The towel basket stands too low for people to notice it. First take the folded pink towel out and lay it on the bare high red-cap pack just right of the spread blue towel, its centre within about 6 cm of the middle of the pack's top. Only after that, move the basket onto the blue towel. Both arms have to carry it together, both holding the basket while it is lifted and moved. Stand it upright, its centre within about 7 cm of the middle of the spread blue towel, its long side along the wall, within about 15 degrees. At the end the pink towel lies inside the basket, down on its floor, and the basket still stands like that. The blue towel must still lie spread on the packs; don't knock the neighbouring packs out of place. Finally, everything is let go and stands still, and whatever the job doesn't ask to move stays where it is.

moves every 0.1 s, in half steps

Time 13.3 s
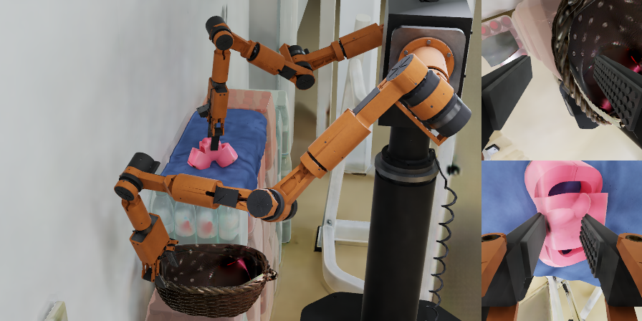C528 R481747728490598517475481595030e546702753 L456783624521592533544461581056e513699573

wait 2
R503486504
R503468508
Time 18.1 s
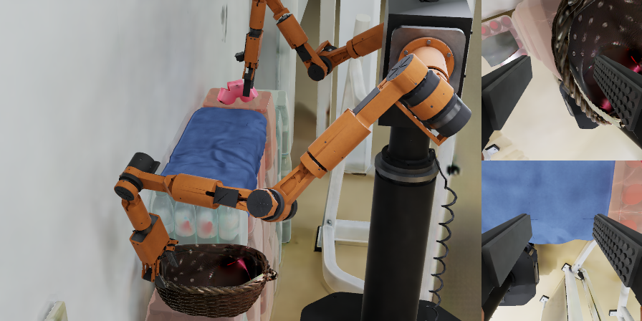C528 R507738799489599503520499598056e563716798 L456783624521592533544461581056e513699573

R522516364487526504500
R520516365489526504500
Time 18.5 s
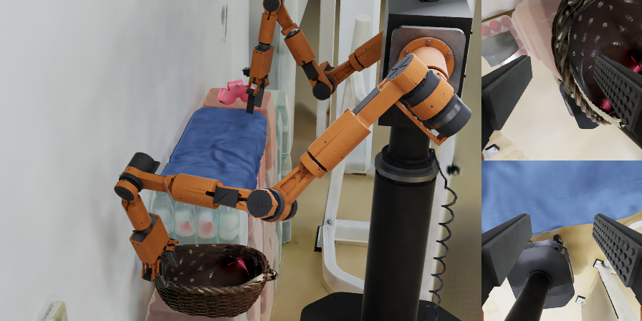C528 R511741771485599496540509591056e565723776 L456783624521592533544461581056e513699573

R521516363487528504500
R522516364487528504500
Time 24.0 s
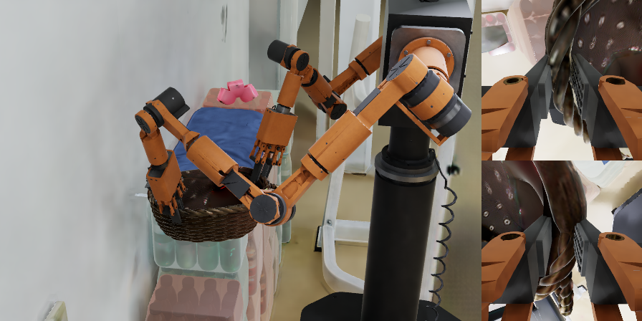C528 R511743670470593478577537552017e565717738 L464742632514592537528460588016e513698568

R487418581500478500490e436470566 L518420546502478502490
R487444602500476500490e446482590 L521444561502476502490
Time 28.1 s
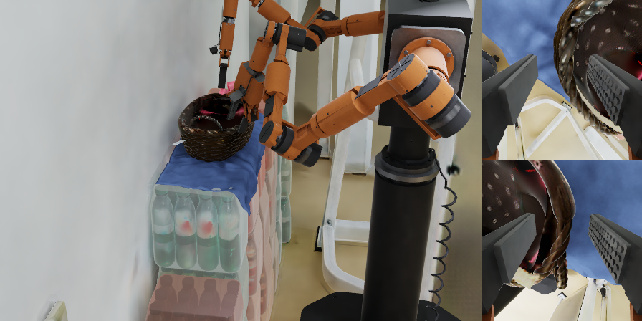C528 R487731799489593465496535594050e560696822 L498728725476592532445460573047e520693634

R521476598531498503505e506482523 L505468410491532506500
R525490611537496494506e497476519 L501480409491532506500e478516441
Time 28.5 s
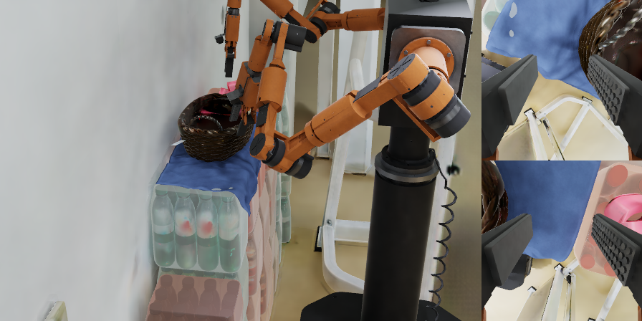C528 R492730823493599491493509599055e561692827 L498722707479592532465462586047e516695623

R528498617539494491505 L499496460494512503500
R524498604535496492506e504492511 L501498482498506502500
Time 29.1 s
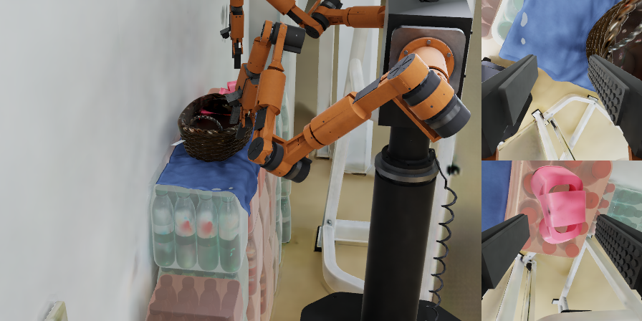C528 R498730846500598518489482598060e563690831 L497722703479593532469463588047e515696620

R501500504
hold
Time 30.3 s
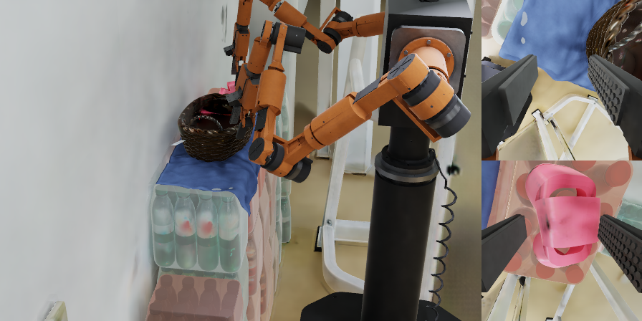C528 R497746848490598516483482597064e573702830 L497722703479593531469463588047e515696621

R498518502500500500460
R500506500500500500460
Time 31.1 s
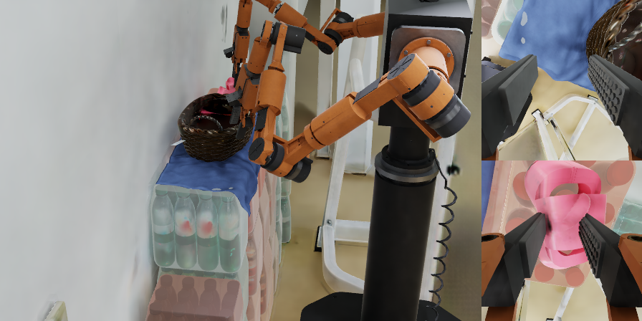C528 R497748848490598516483482597031e573703830 L497722703479593531469463588047e515696621

hold
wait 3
R502484498
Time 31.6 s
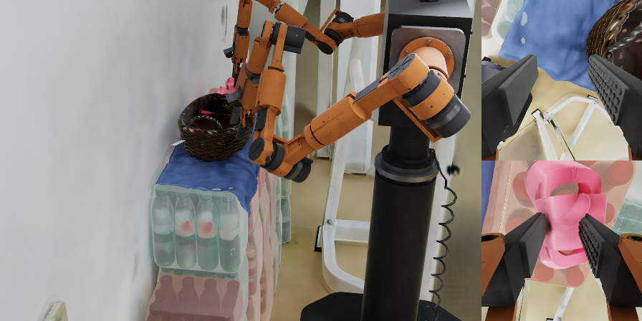C528 R497748848490598516483482597031e573703830 L497722703479593531469463588047e515696621

R504468497500498500490
R502438486501488508490
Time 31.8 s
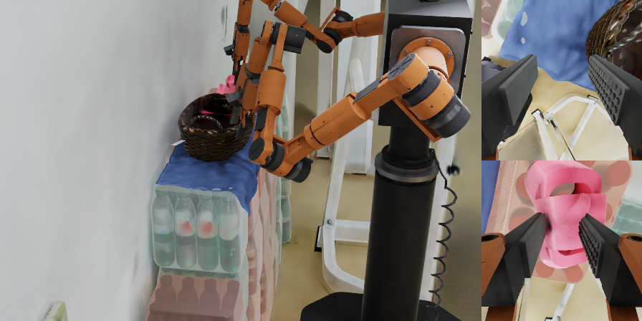C528 R497743847488598516481482597031e573702831 L497722703479593531469463588047e515696621

R500414474505478515490
R499398460510466523490
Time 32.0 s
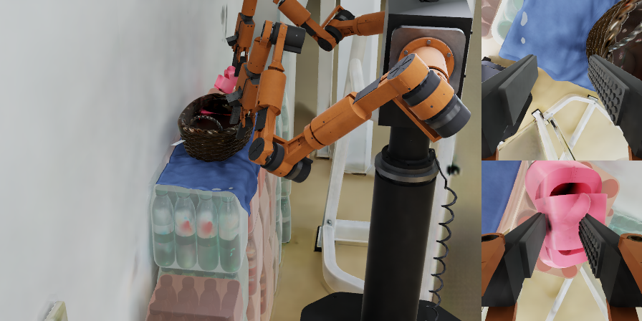C528 R497733843480597517473478594031e574701832 L497722703479593531469463588047e515696621

R498392450511460527490e511502504
R494406426512454524490e494504491
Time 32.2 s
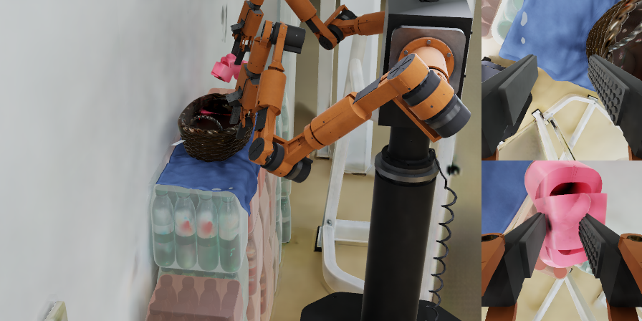C528 R496722838468593517461471587031e574700832 L497722703479593531469463588047e515696621

R490422404511452518490
R487454385512454510490
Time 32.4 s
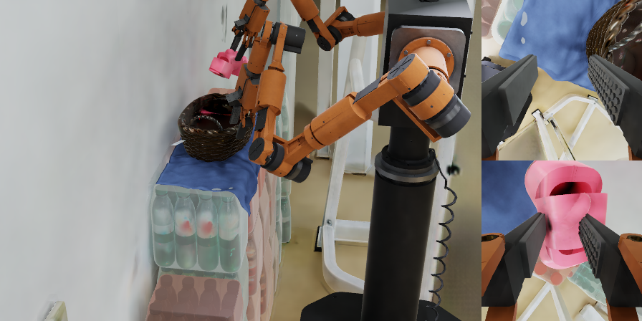C528 R496715826460591515448465578031e572701830 L497722703479593531469463588047e515696621

R483478377511458504490
R480492370512458500490
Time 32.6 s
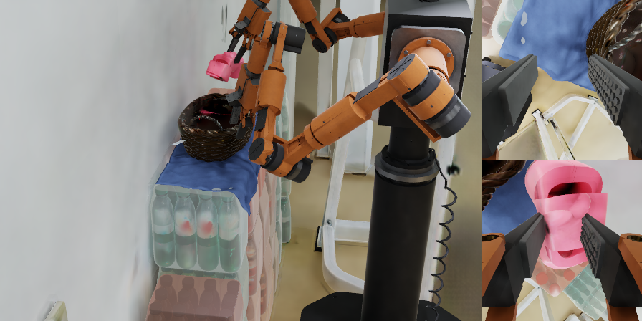C528 R494714813458590512437461567031e568701826 L497722703479593531469463588047e515696621

R480498371512458498490
R482500369511458496490e443506427
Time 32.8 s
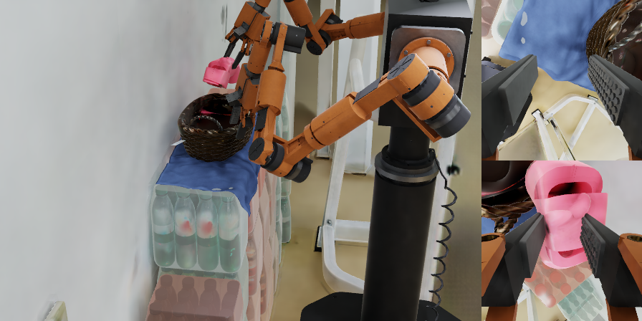C528 R492714800457590510427459554031e562701820 L497722703479593531469463588047e515696621

R482498369511460496490e442506419
R480500368510460498490
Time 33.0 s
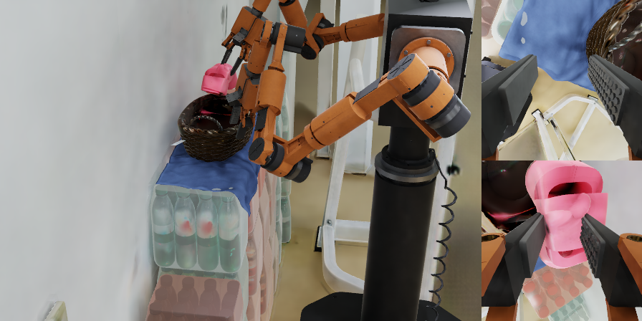C528 R490714786457590507419458541031e556701812 L497722703479593531469463588047e515696621

R480500370512460498490
R481512375509462492490
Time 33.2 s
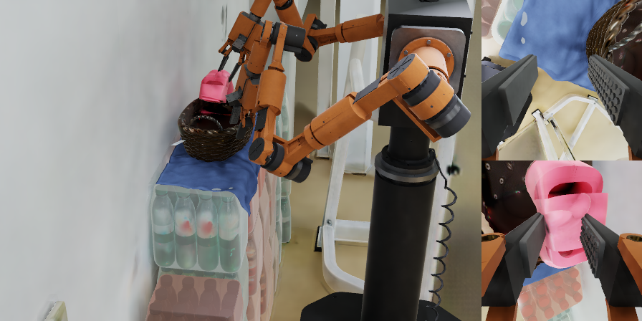C528 R488714773457590504413458527031e552701805 L497722703479593531469463588047e515696621

R482524383506464487490e461500415
R487554421502476475490e479510426
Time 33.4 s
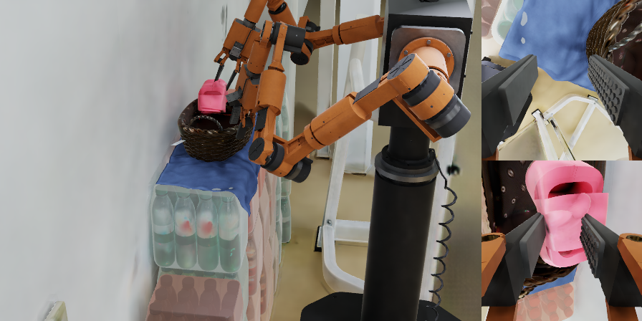C528 R486718762463593501408463515031e548701797 L497722703479593531469463588047e515696621

R492582455496490466490
R495594481495498468490
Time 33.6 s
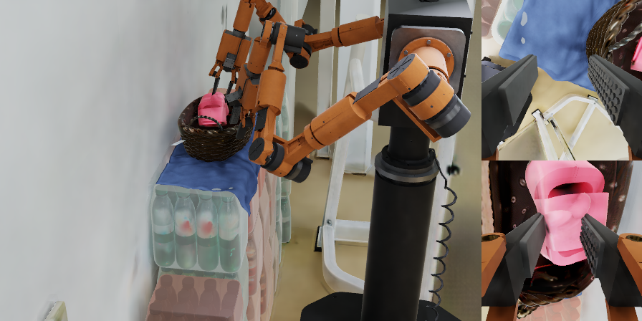C528 R486727758474597499404475514031e547702793 L497722703479593531469463588047e515696621

R496594490496500474490
R499574496498500486490
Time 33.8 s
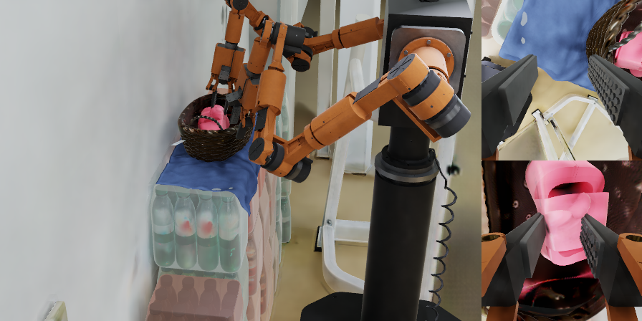C528 R485736758482598498403483514030e549704791 L497722703479593531469463588047e515696621

R502554498e521534482
R502538500e519530481
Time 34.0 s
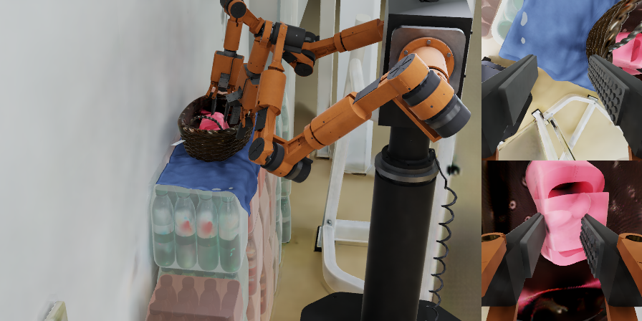C528 R486741758483599498402484514030e551707790 L497722703479593531469463588047e515696621

R502532498
R500516500500500500522
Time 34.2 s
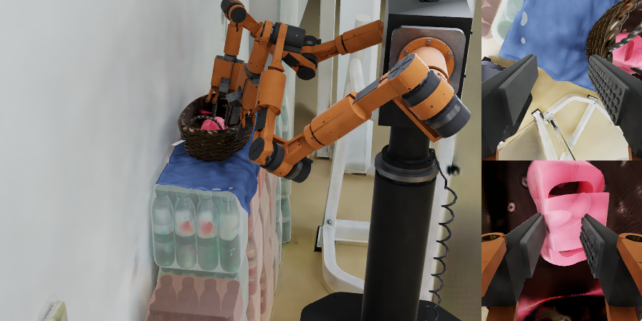C528 R486744757483598498402483514031e552709789 L497722703479593531469463588047e515696621

R500504500500500500522
R500500500500500500521
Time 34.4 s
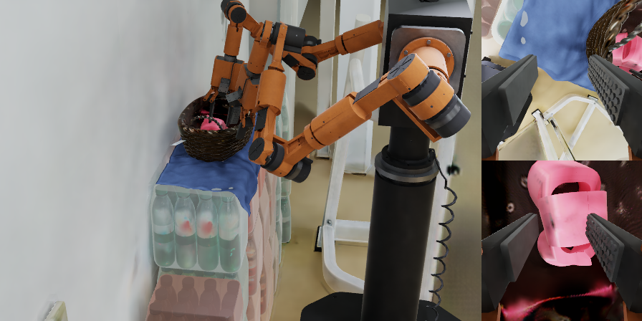C528 R485744757483598498402483514047e552709789 L497722703479593531469463588047e515696621

R500500500500500500507
hold
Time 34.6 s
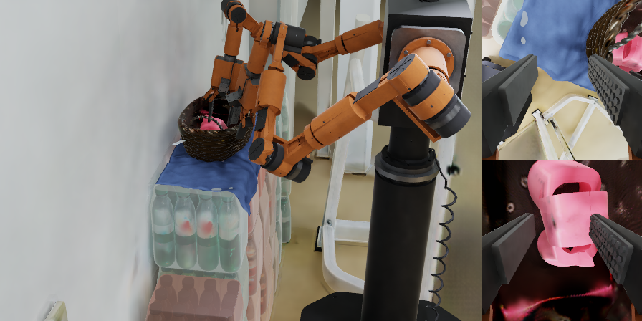C528 R485744757483598497402483514050e552709789 L497722703479593531469463588047e515696621

hold
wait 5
R502488500
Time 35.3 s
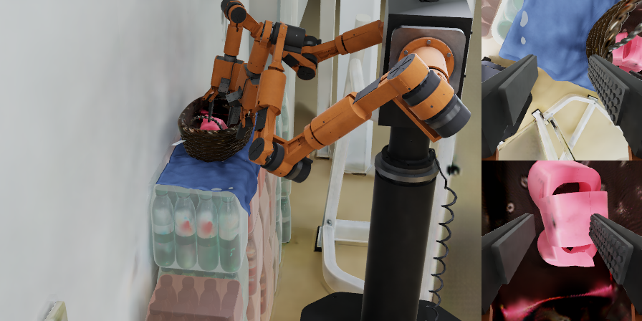C528 R485744757483598498402483514050e552709789 L497722703479593531469463588047e515696621

R502476500
R508448501
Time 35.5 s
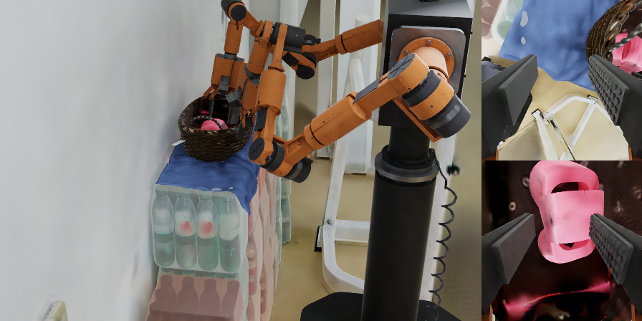C528 R486740758483599498402483514050e551707789 L497722703479593531469463588047e515696621

R512422500
R527414506501500508500e482478489
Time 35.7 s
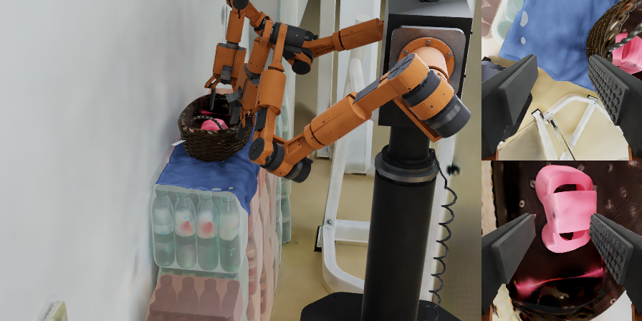C528 R488731758482598498403482514050e548704789 L497722703479593531469463588047e515696621

R546416508502500512500e492490491
R559432512502500514500
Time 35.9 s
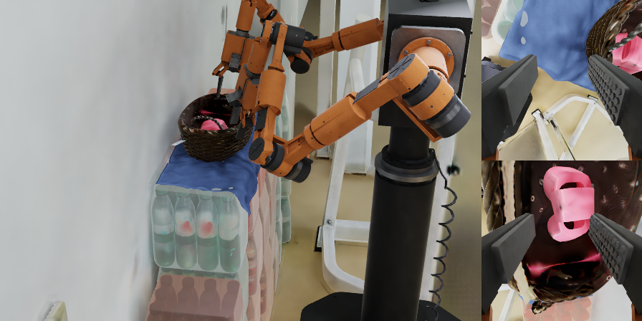C528 R493723759477597499404477514050e548703788 L497722703479593531469463588047e515696621

R564444516503500516500
R547464512502500512500
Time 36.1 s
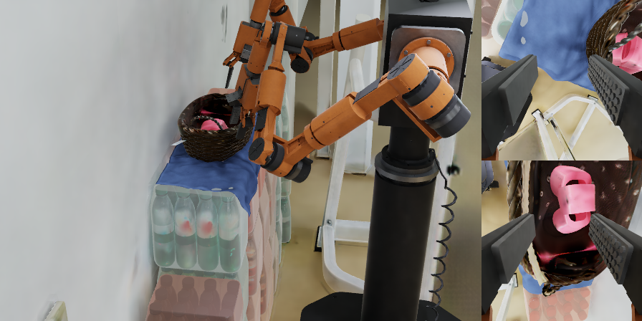C528 R499718760472596500405472513050e548703789 L497722703479593531469463588047e515696621

R528480507501500508500
R513490504
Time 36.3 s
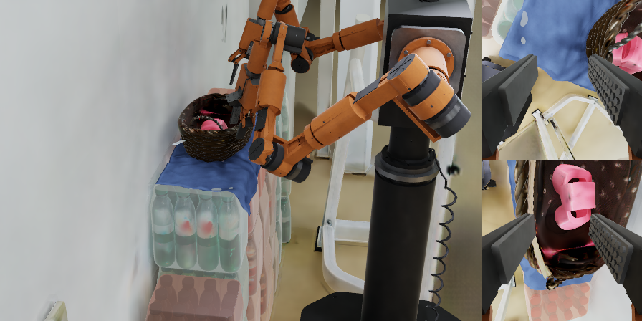C528 R501716760469595500406470513050e548704789 L497722703479593531469463588047e515696621

R504498501
hold
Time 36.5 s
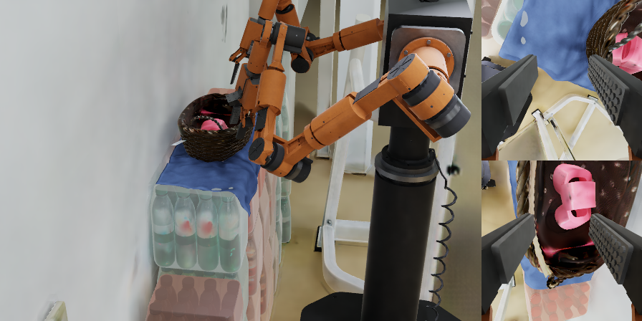C528 R502716761469595500406469513050e548704789 L497722703479593531469463588047e515696621

hold
hold
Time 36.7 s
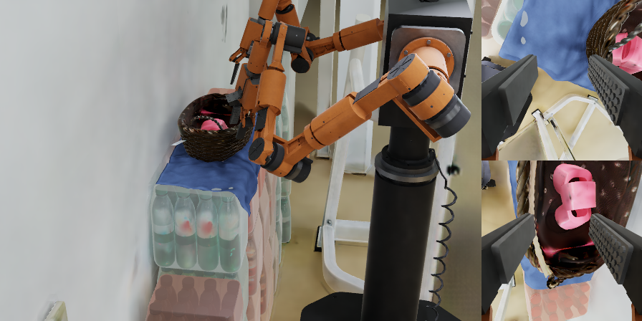C528 R502716761469595500406469513050e548704789 L497722703479593531469463588047e515696621

hold
hold
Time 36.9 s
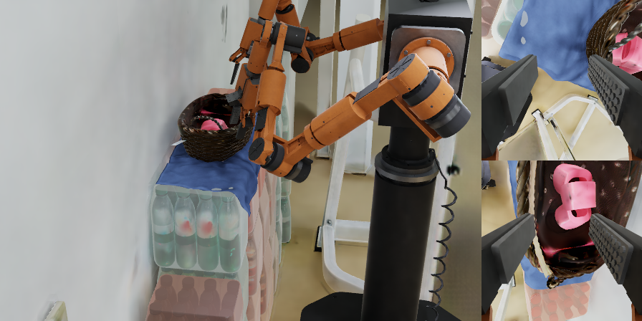C528 R502716761469595500406469513050e548704789 L497722703479593531469463588047e515696621

hold
hold
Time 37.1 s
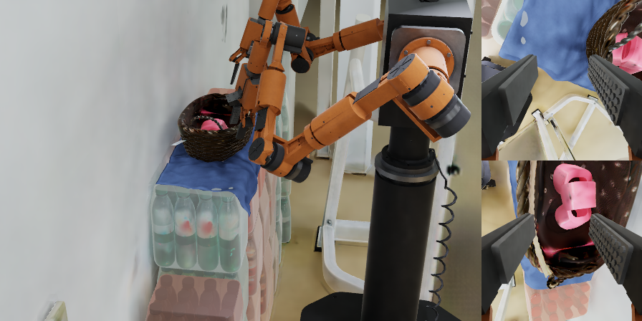C528 R502716761469595500406469513050e548704790 L497722703479593531469463588047e515696621

hold
hold
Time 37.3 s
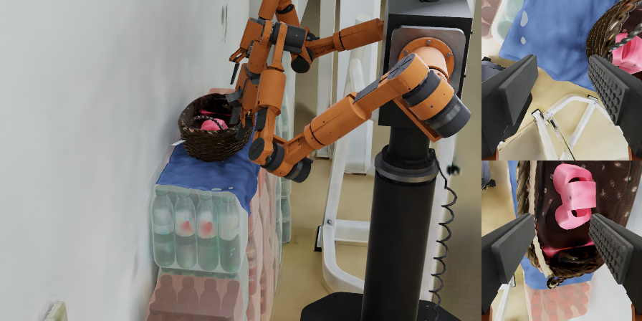C528 R502716761469595500406469513050e548704790 L497722703479593531469463588047e515696621

hold
hold
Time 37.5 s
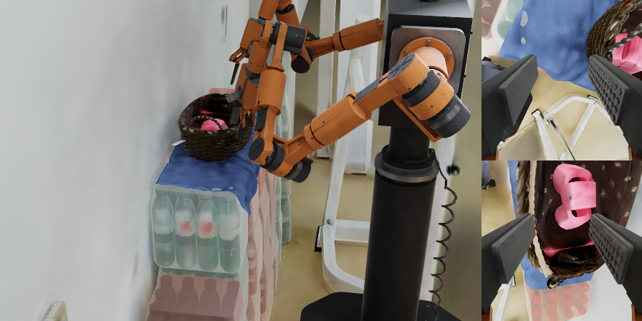C528 R502716761469595500406469513050e548704790 L497722703479593531469463588047e515696621

done
